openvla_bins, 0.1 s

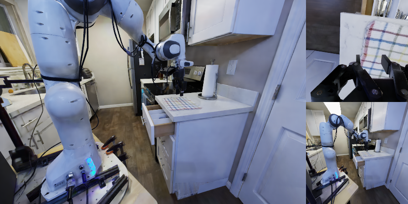R 178 -55 729, 12 93 35, -32 -30 90, 46. Camera 324, -2 -94 -34

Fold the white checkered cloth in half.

132 132 129 128 131 129 134
